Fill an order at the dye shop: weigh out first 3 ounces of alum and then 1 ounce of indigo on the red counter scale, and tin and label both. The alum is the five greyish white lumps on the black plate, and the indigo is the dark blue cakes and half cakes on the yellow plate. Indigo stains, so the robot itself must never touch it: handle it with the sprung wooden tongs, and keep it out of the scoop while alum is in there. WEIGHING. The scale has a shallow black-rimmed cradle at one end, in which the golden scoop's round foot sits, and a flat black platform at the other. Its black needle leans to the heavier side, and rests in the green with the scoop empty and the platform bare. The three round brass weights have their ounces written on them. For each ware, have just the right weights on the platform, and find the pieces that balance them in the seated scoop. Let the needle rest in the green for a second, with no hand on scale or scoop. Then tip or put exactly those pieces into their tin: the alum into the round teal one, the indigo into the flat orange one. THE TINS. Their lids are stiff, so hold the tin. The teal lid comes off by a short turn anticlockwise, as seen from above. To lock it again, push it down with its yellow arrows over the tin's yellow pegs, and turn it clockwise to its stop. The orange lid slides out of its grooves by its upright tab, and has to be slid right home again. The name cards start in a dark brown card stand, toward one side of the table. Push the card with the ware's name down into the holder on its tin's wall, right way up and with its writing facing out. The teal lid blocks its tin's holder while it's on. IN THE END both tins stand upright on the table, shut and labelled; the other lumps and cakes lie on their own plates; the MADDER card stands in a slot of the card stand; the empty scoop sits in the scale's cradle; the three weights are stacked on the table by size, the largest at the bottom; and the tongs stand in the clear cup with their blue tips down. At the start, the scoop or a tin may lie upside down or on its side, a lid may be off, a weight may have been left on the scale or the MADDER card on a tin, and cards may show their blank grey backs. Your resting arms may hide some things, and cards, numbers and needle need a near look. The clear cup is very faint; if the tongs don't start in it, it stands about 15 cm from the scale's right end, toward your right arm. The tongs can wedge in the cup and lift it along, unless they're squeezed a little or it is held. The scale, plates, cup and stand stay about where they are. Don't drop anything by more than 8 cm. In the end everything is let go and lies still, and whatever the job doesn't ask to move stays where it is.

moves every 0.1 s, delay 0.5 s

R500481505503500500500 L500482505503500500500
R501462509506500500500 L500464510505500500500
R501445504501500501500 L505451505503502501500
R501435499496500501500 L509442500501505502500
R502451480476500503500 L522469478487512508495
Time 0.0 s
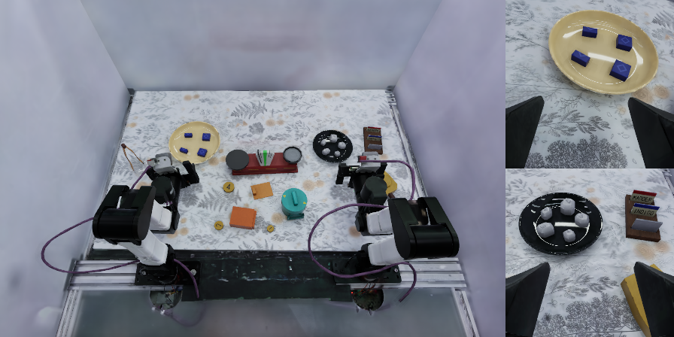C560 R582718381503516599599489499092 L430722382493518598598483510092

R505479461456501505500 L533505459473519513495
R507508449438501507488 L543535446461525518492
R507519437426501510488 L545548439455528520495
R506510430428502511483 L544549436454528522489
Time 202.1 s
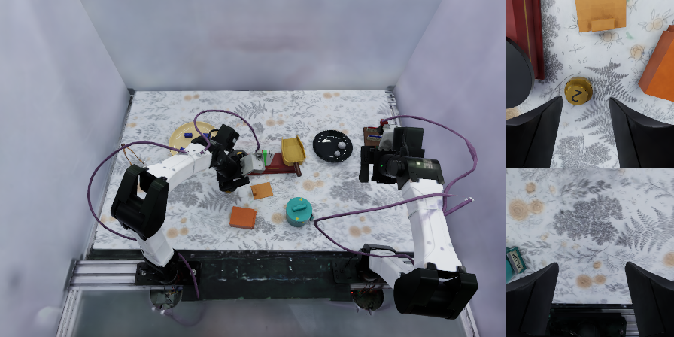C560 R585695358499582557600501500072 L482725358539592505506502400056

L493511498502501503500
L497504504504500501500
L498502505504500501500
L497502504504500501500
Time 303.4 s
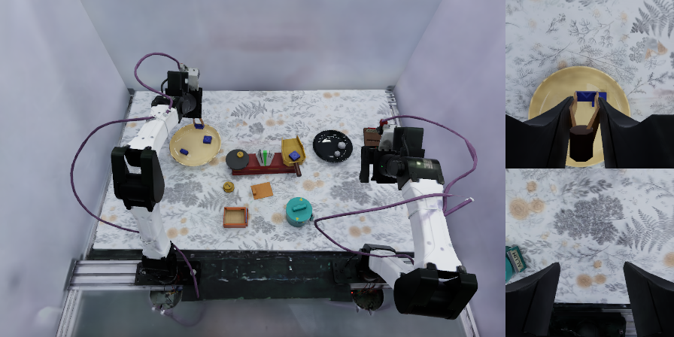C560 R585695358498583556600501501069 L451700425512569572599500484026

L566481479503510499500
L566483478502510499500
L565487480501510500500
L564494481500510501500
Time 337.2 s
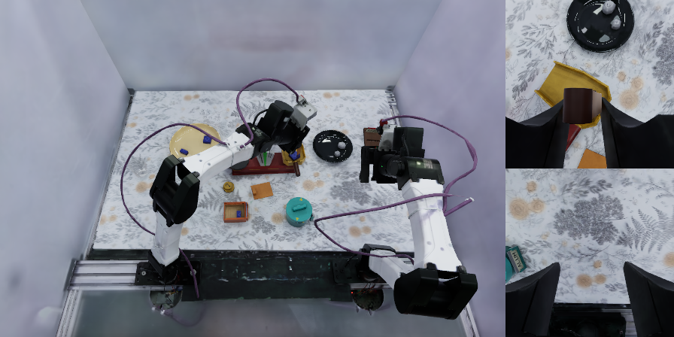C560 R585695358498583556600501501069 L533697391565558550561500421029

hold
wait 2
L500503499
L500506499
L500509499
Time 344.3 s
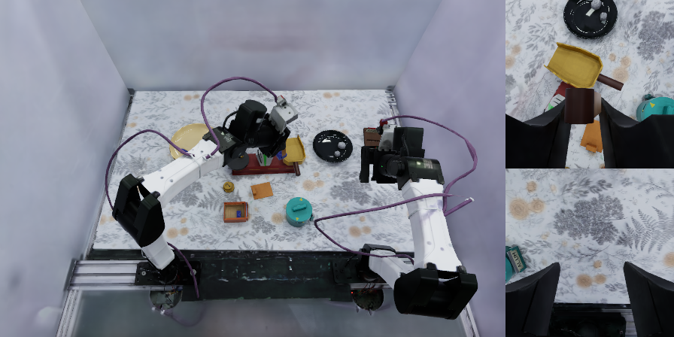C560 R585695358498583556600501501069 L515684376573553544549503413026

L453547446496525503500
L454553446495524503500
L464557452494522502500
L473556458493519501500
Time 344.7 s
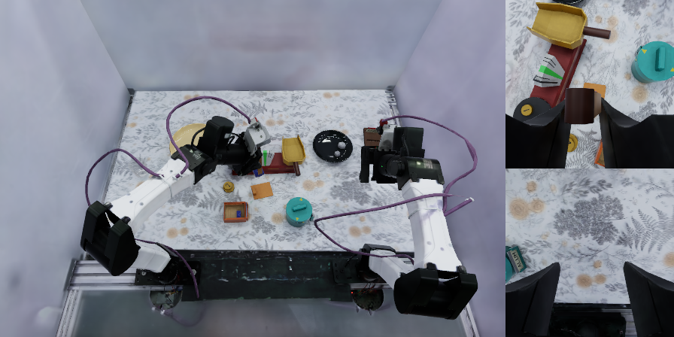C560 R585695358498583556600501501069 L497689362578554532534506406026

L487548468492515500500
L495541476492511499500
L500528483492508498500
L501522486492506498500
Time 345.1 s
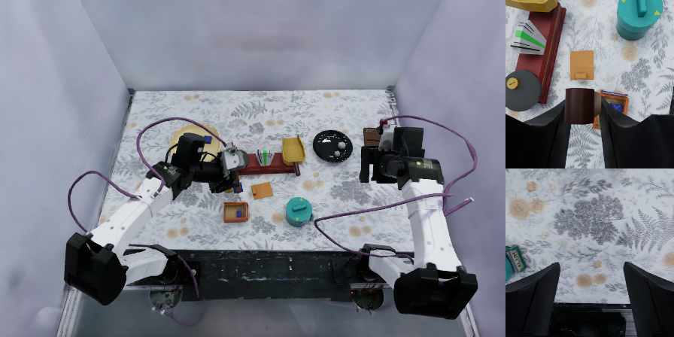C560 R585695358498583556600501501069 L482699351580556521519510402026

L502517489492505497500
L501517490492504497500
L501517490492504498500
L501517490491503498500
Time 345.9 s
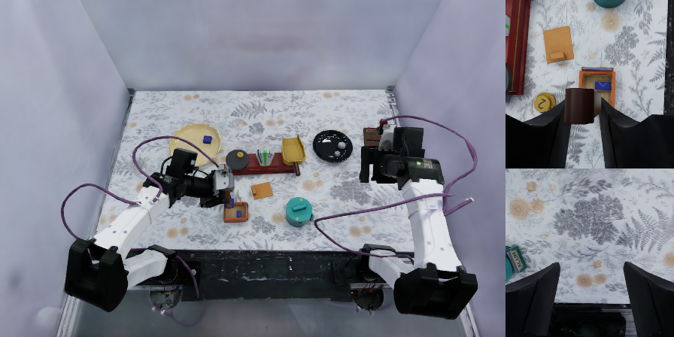C560 R585695358498583556600501501069 L478708345581557512508510401026

hold
hold
hold
hold
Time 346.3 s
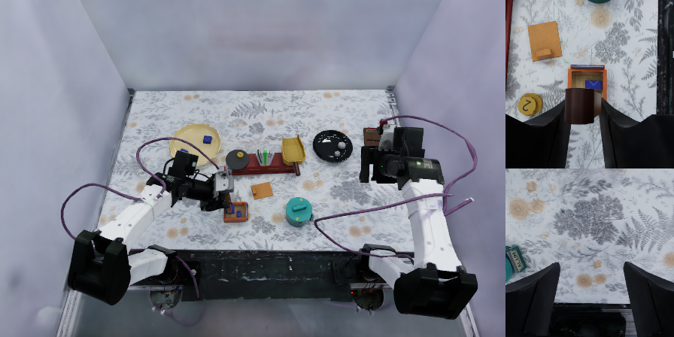C560 R585695358498583556600501501069 L479712342582557506506503400026

L500501501
L500502501
L500504502
L500505502
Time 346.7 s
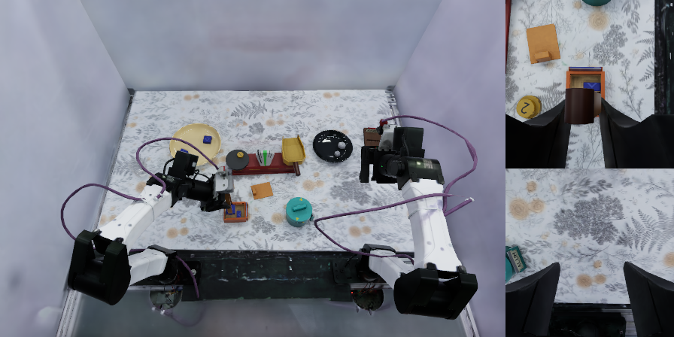C560 R585695358498583556600501501069 L479712342582556505505502400026

L500507502
L500508503
L499509503
L499508503
L499507503
L500505503
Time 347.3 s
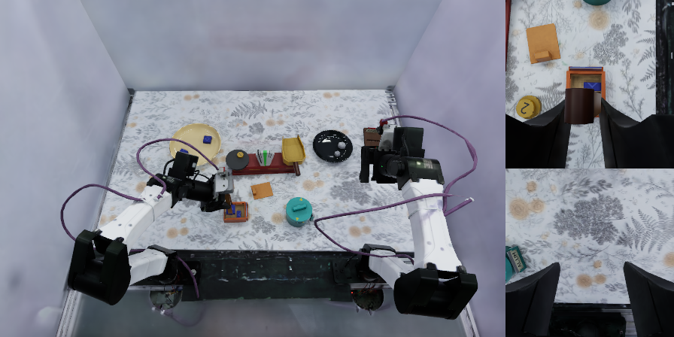C560 R585695358498583556600501501069 L479713342583556506505503400026

L500504503
L500503503
L500503502
L500502501
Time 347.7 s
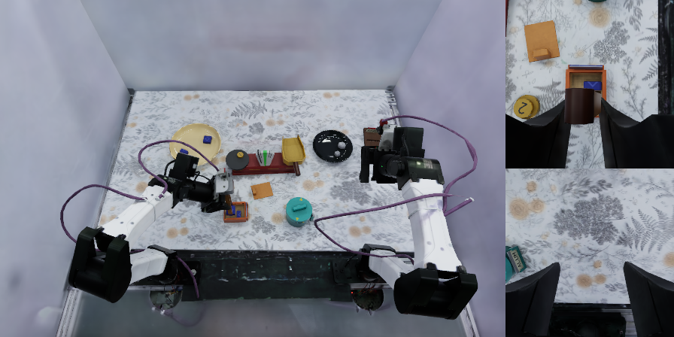C560 R585695358498583556600501501069 L479715342582556506505503400026

L499502501
L499502501
hold
hold
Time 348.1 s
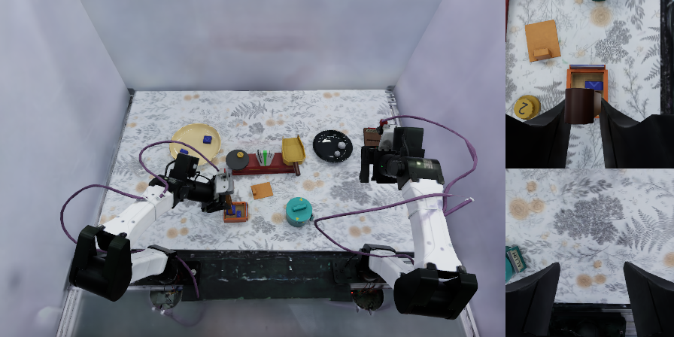C560 R585695358498583556600501501069 L479716343582556506505503400026

hold
hold
L500501500
L500503500
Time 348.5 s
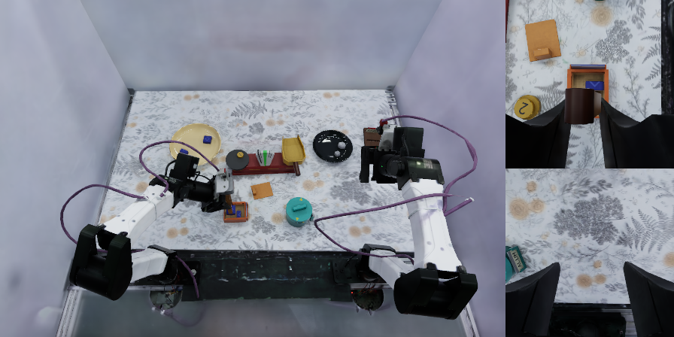C560 R585695358498583556600501501069 L479716343582556506505503400026

L500505500
L499507500
L499508500
L499508501
L500508501
L500508501
L500507501
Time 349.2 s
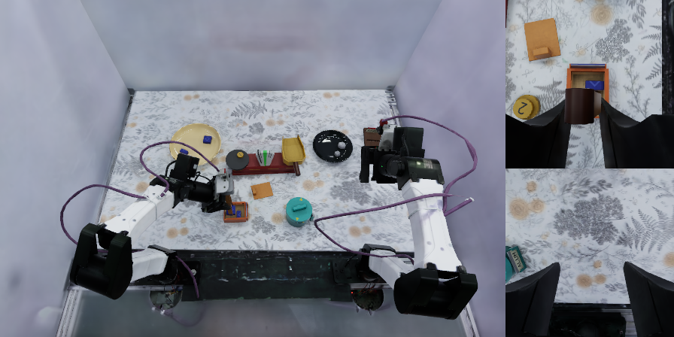C560 R585695358498583556600501501069 L479717343582556506505503400026

L500506501
L500503502
L500502501
hold
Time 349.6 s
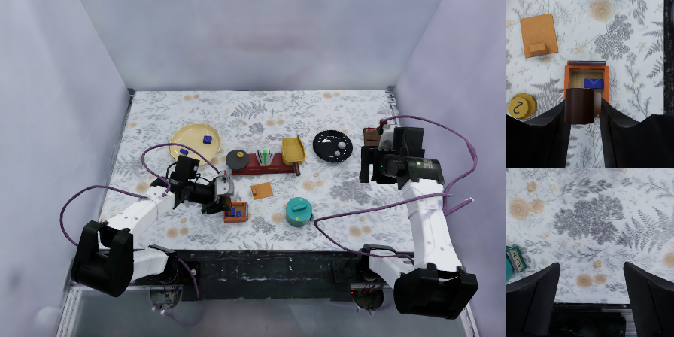C560 R585695358498583556600501501069 L478720343582557506505502400026

hold
L500501500500500500504
hold
hold
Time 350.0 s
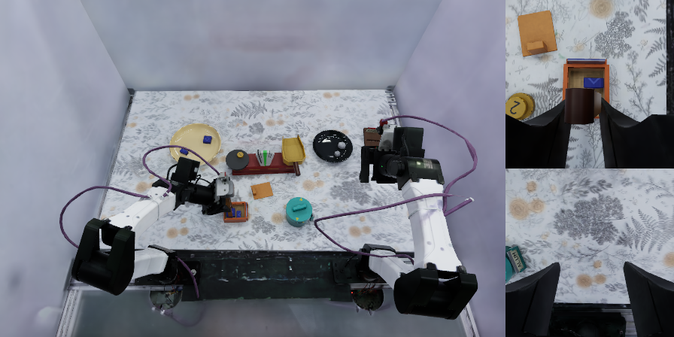C560 R585695358498583556600501501069 L478721343582557506505502400026

hold
hold
hold
hold
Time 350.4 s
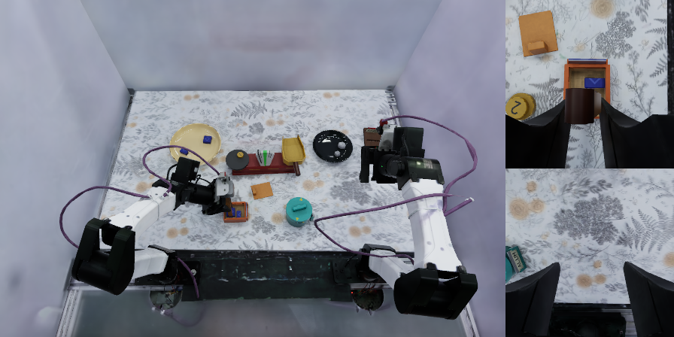C560 R585695358498583556600501501069 L478721343582557506505503400030

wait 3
L502490505502500500500
L504480510505500499500
L503477510505500499500
L503475509505500499500
L502476506504500499500
L501476503
L501476503
L501475503
L491471507502493499500
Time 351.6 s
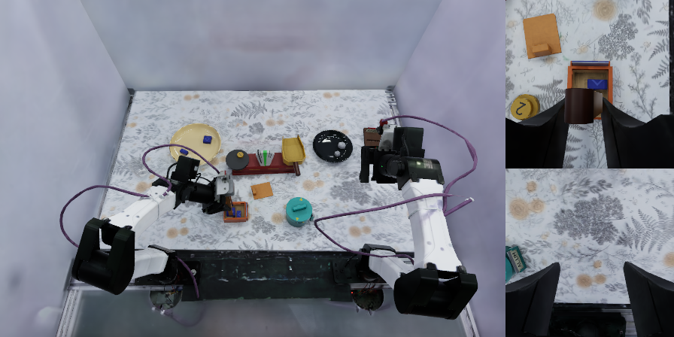C560 R585695358498583556600501501069 L479719345583556507505504400030

L481467512502486499500
L460473518499471500500
L445482521496459500500
L434487527494451500500
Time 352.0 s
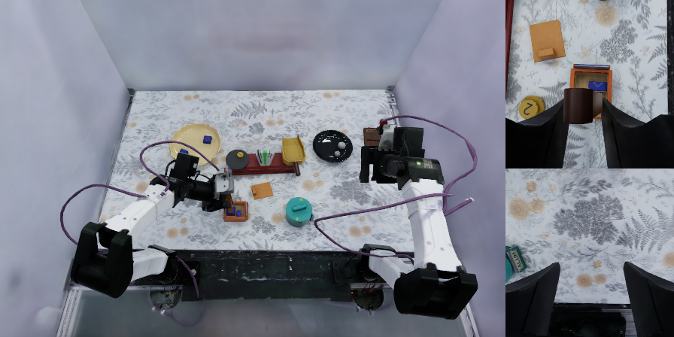C560 R585695358498583556600501501069 L479715345583556507505505400030

L429493528493447499500
L429488534495445499500
L429481539498444498500
L427475543500443498500
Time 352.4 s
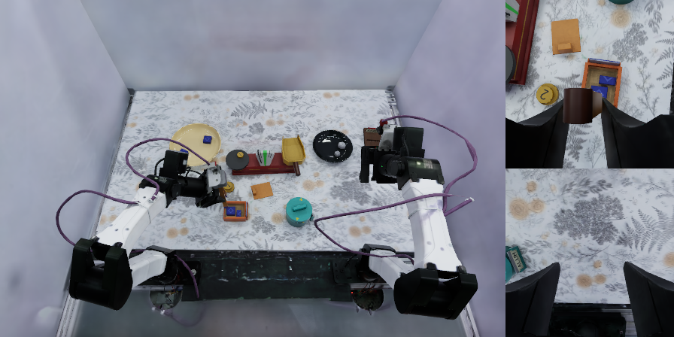C560 R585695358498583556600501501069 L470708350580553526525509404030

L424472545501442498500
L421470546502440498500
L419466548504439498500
L417466547506438499500
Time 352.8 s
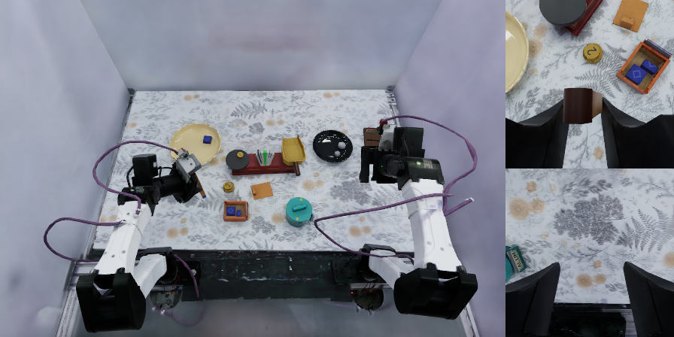C560 R585695358498583556600501501069 L449705358559555559569504428030

L414465546507437499500
L413464544508437500500
L413461542509436500500
L421466536510442501500
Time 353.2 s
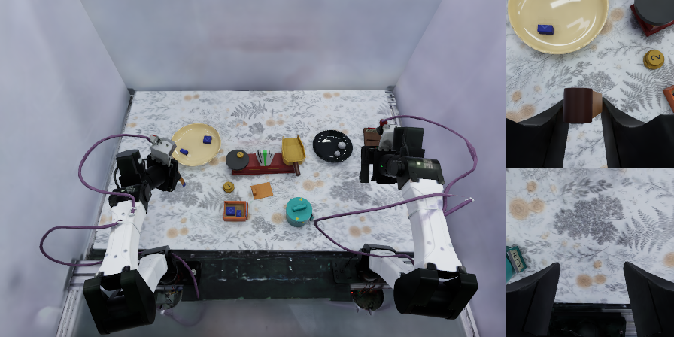C560 R585695358498583556600501501069 L429703368523558578596501471030

L429472529510448501500
L449488515508461502489
L465501504506472502489
L479497500506482503491
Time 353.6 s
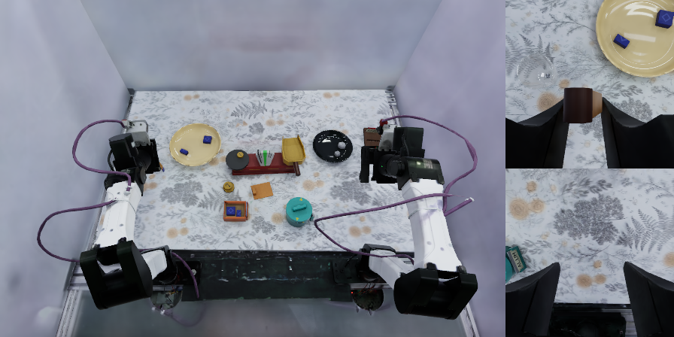C560 R585695358498583556600501501069 L408700380481561577597501523030

L485492500506487503500
L488490501506490503500
L489489502506491503500
L490489503505492503500
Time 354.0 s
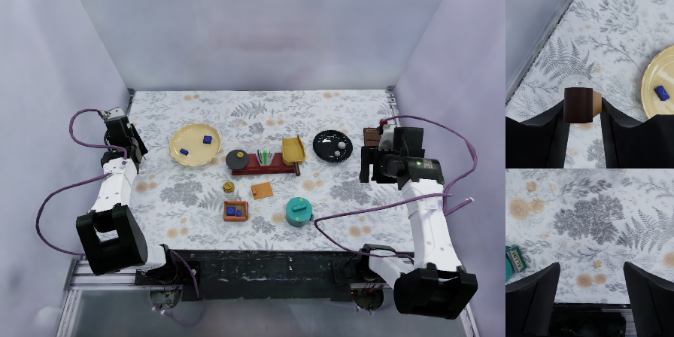C560 R585695358498583556600501501069 L393701386455562565583502556022

L490490502505493503500
L492491502504494502500
L494492502503496502500
L497495501502497501500
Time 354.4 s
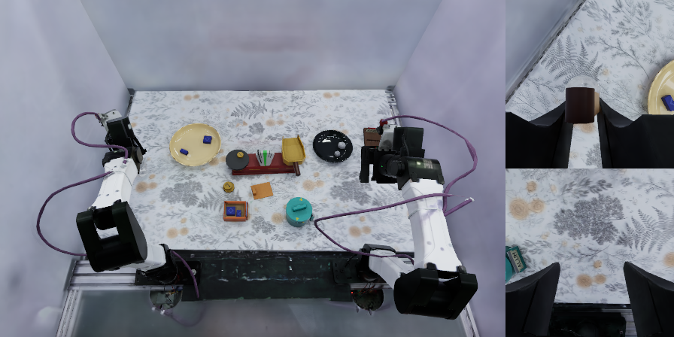C560 R585695358498583556600501501069 L392702385452561563580501560022

L498496501
L500497501
L501498501
L501498501
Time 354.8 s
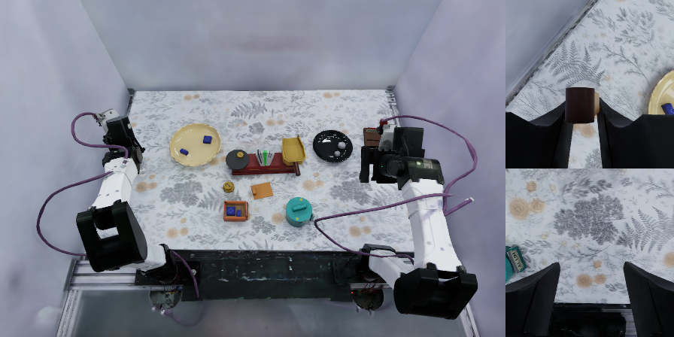C560 R585695358498583556600501501069 L390700385447558562577501564022

L501498501
L501498502
L501498501
L501498501
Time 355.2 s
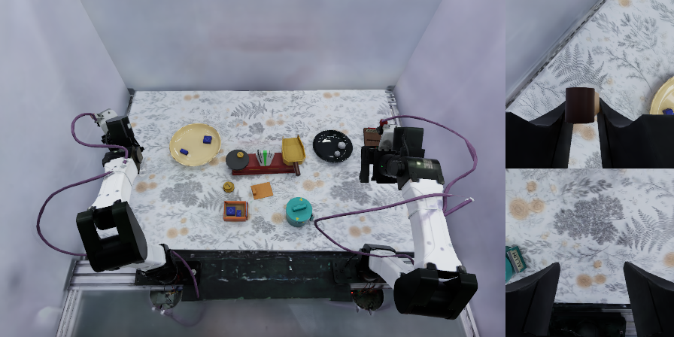C560 R585695358498583556600501501069 L389700385446557562575501566022

L501498501
L501498501
L501498501
L501498501
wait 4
L501505500
L501509499
L501514499
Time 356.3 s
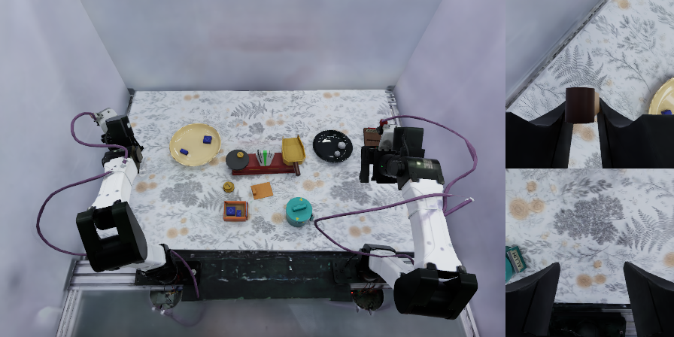C560 R585695358498583556600501501069 L389699386446556562575500566022

L501520499
L501525498
L501530497
L501530498
L501528499
L501526499
L501526499
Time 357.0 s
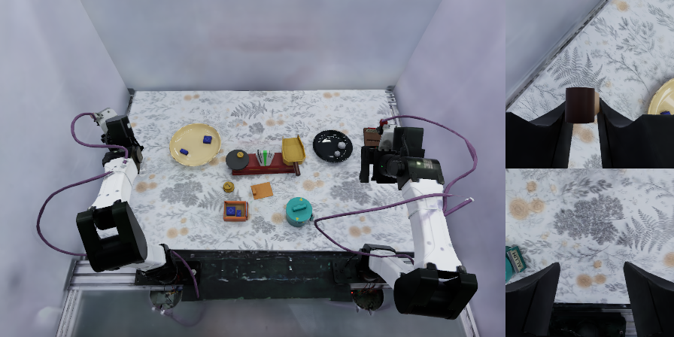C560 R585695358498583556600501501069 L389700386445556563575500566022

L501526499
L501526499
L501525498
L501522498
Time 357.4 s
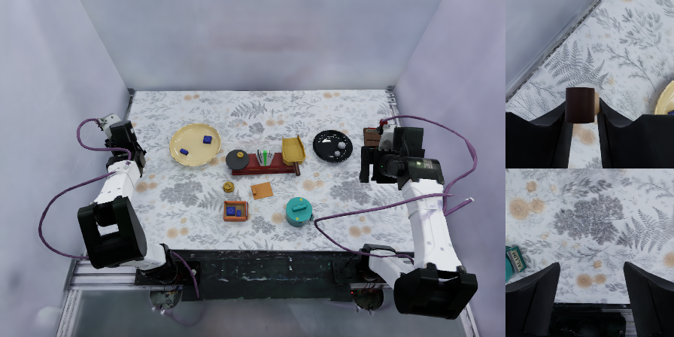C560 R585695358498583556600501501069 L389707386446557562575500566022

L502517498
L502514497
L502512497
L502512496
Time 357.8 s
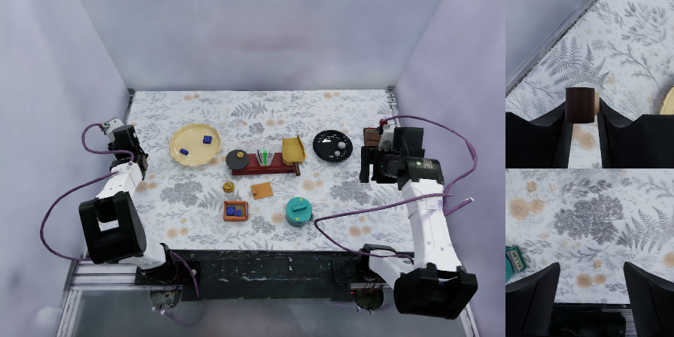C560 R585695358498583556600501501069 L389712386446557562575500566022

L502512495
L502513495
L502512495
L501507497
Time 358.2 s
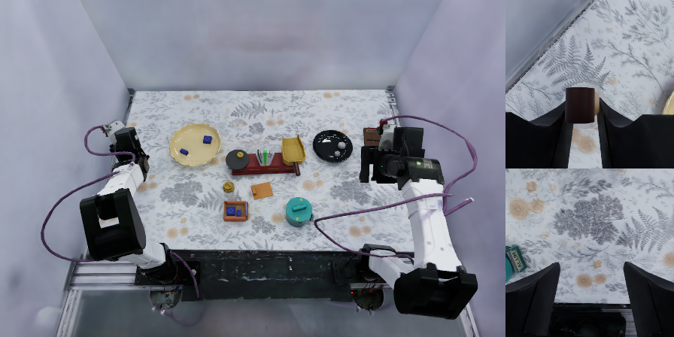C560 R585695358498583556600501501069 L389713386445556563575500566022

hold
hold
hold
L500499500501500500522
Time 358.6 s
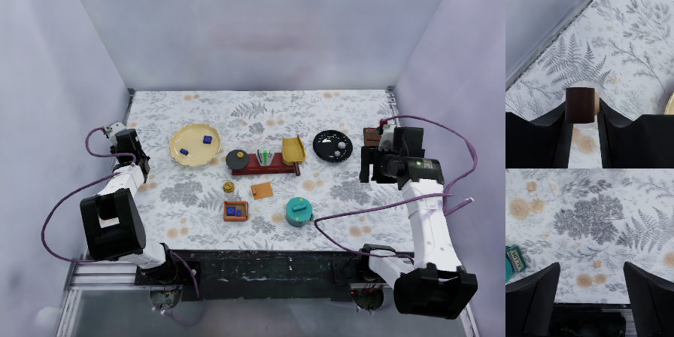C560 R585695358498583556600501501069 L389716385446557562575500566022

L500499500500500500522
L500499500500500500516
hold
hold
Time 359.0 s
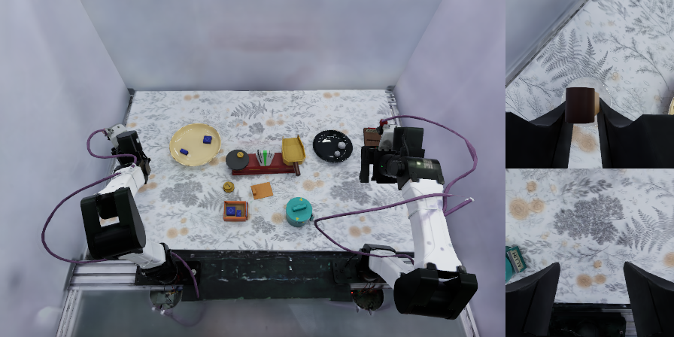C560 R585695358498583556600501501069 L389716385446557562575500566022

hold
hold
hold
hold
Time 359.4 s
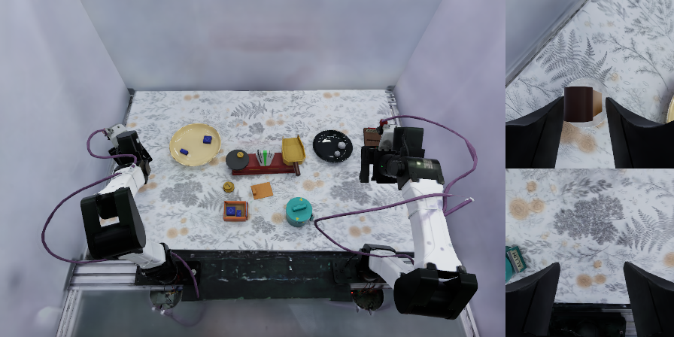C560 R585695358498583556600501501069 L389716385446557562575500566043

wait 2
L503491498501500500500
L505483497502500500500
L507472497504500501500
L507463498506500501500
L507462497505499501500
L506466495504498501500
L510471491502498500500
L514475487500498500500
L533484494495504498500
L549491502491509497500
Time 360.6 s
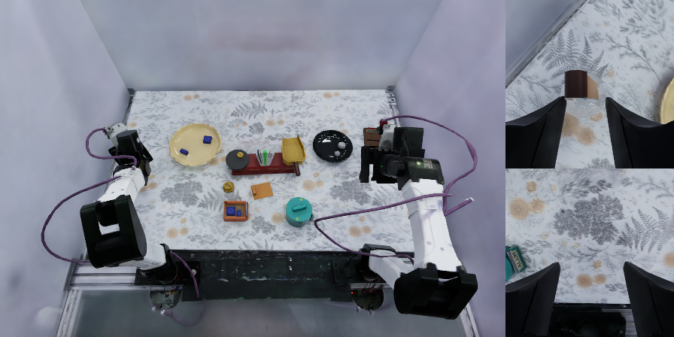C560 R585695358498583556600501501069 L392710384447555565577499564043

L564499509487514497500
L569507509484516497500
L568513508482516497500
L567514507481516497500
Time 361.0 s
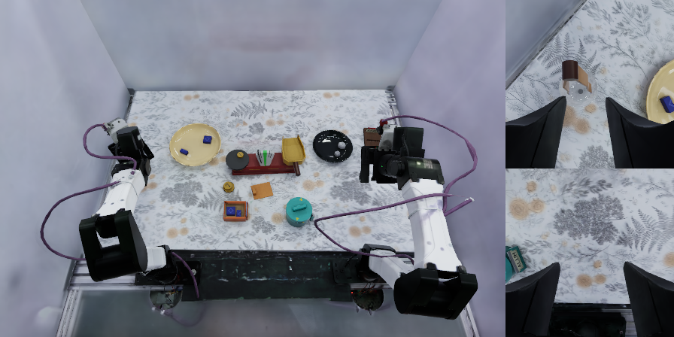C560 R585695358498583556600501501069 L397703382449555566579499562043

L567511508482516497500
L569509509483517496500
L571510508483518496500
L571511506482518496500
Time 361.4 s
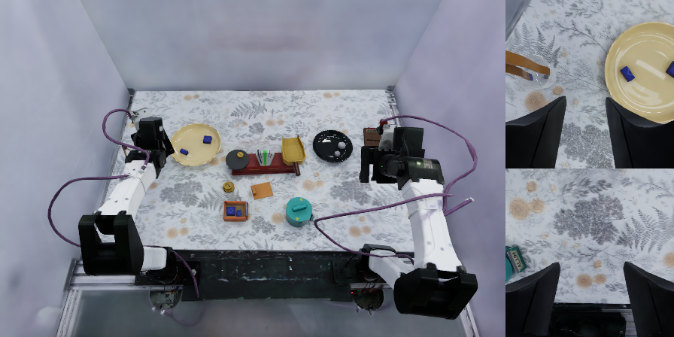C560 R585695358498583556600501501069 L420702388466564569590502543043

L571511506482519496500
L571511505481519497500
L570511504482519497500
L569511503481520498500
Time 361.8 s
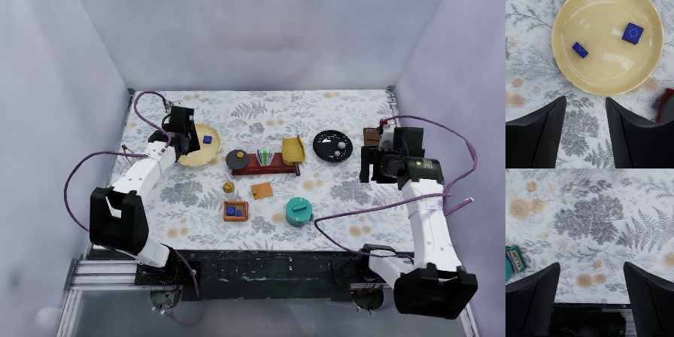C560 R585695358498583556600501501069 L443704393481574564597505523043

L557516500483517498496
L546520497484515499500
L522529489486510502500
L506533485487507503500
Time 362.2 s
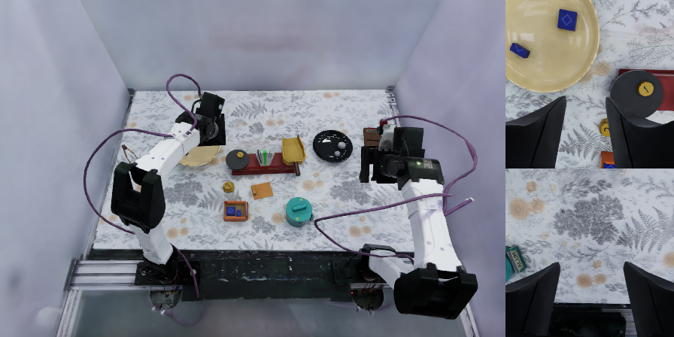C560 R585695358498583556600501501069 L466706399497583555600502502043

L497525486491504503500
L496517489494502503500
L496512492495501503500
L497509494496501502500
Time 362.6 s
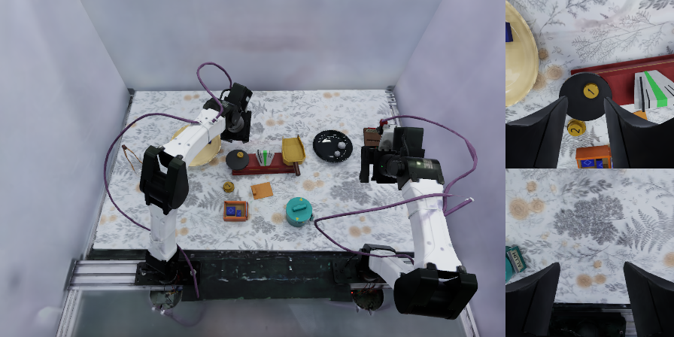C560 R585695358498583556600501501069 L484711401507589544599499486039

L496509495496501502500
L497509495497501502500
L497509495497501502500
L497508495497501502500
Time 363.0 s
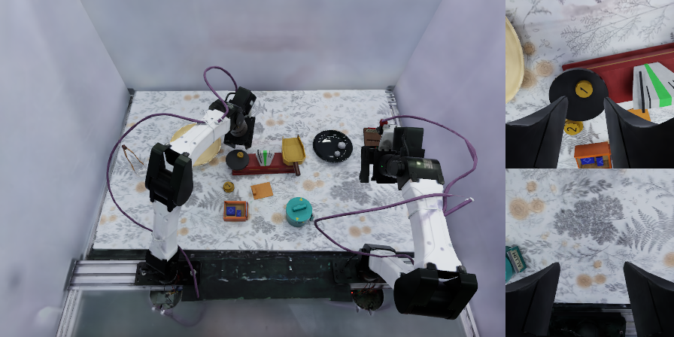C560 R585695358498583556600501501069 L484715399507591540599499484039

L497506496497501502500
L498504498
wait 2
L501497502
L501496502
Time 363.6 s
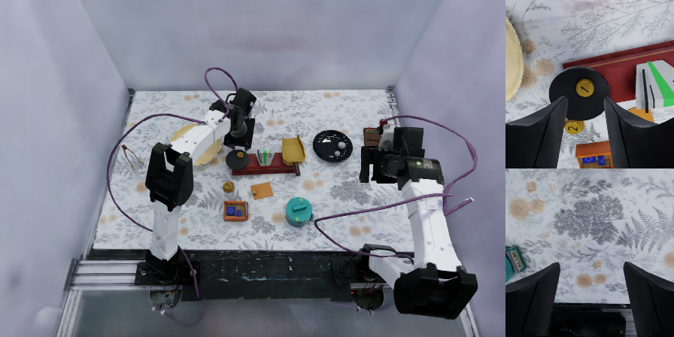C560 R585695358498583556600501501069 L484717398506592538599500483039

L501497502
L501497502
L501497502
L501497502
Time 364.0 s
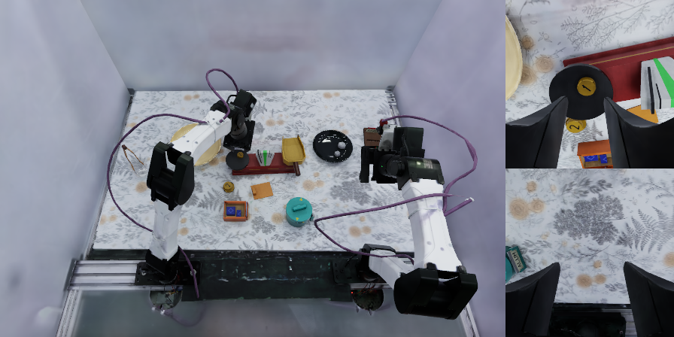C560 R585695358498583556600501501069 L483718397506593536598501482039

L501497502
L501497502
L501497502
L501497502
L501497501
L501498501
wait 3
L500506499
L499512499
L499519499
L499525499
L499523499
L500519500
L500515501
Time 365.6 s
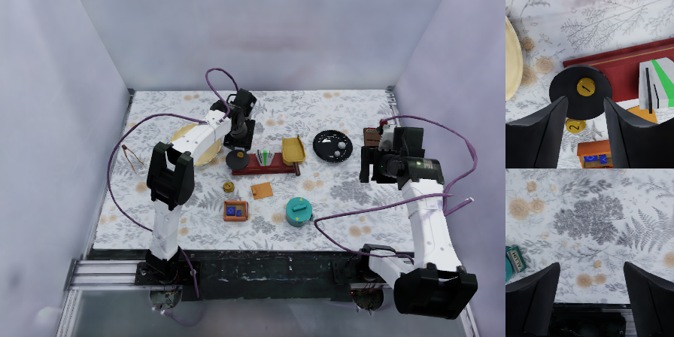C560 R585695358498583556600501501069 L484717398506593537598500482039

L500514500
L500512499
L499512498
L498512497
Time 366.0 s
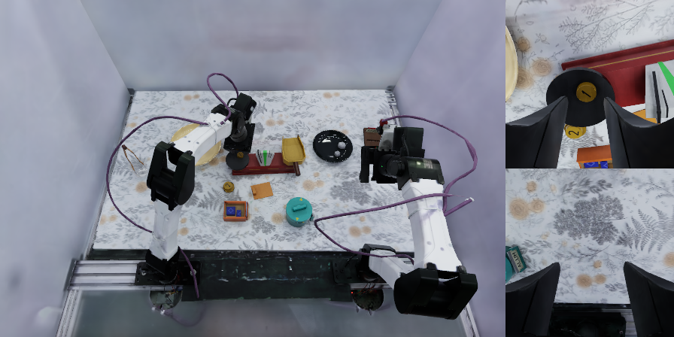C560 R585695358498583556600501501069 L484722398506593536598501483039

L498512497
L498511497
L498511497
L499510497
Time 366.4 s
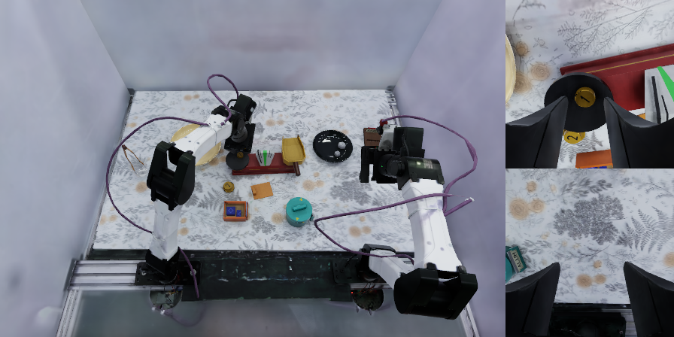C560 R585695358498583556600501501069 L484723398507592538598500483039

L499506499
L500503501
hold
hold
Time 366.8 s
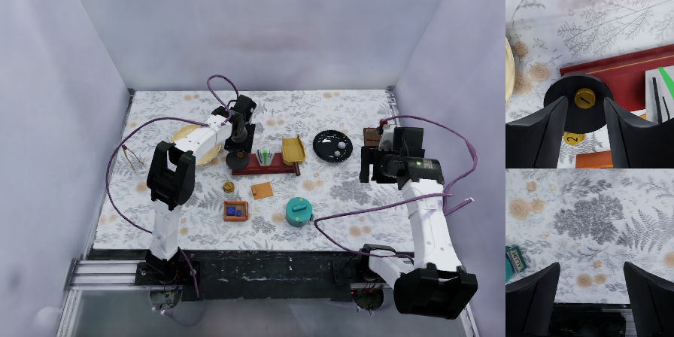C560 R585695358498583556600501501069 L484724398506593537598500483039

hold
hold
hold
hold
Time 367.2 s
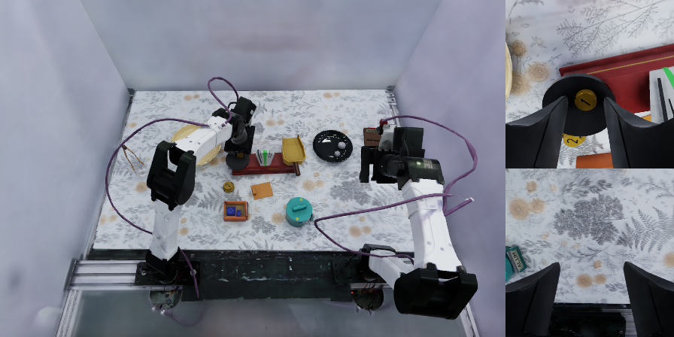C560 R585695358498583556600501501069 L484725398506593537598500483039

L500500499
hold
hold
L500500499500500500460
